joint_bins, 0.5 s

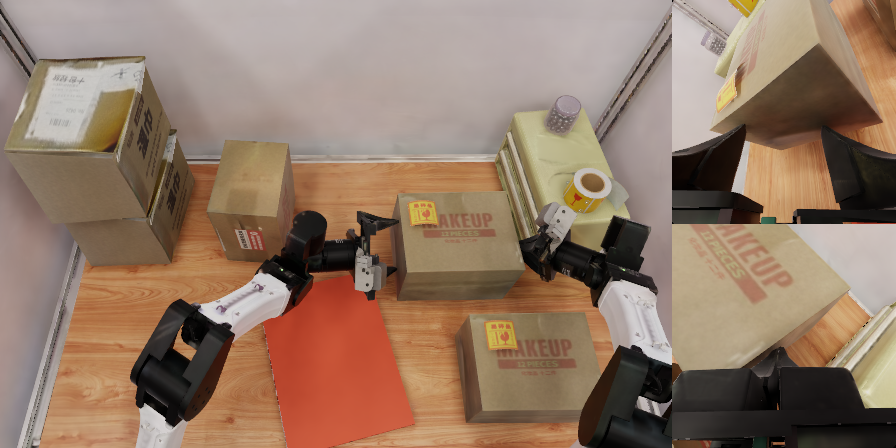R joints -21 105 71 -15 -65 -53, 443 -330 148, 59 74 -33, 80 -59 12, 0. L joints -32 127 83 30 49 54, 446 -104 144, 15 -98 -14, -72 -1 -69, 87. Camera -6 -5 1027, 49 1 -87, 0 -100 -1

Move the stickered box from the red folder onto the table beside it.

118 133 127 136 126 126 0 121 143 143 134 125 123 255
